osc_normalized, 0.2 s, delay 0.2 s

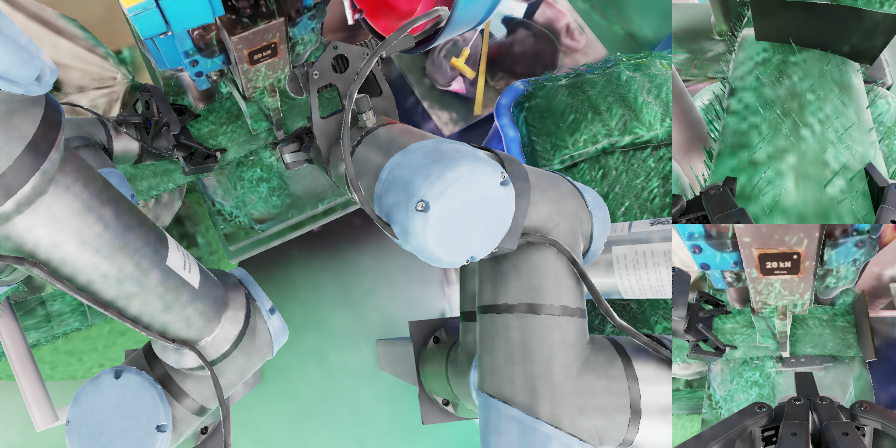R 321 -14 300, 61 22 -76, 34 -94 0, 0. L 452 157 29, 32 -70 -64, -91 -42 0, 73. Camera 67 9 791, 25 -7 -97, -10 -99 5

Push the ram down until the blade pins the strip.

[0.156, 0.086, 0.135, 0.073, -0.176, 0.001, 0.99, -0.033, 0.065, 0.126, 0.007, 0.001, -0.002, -0.88]
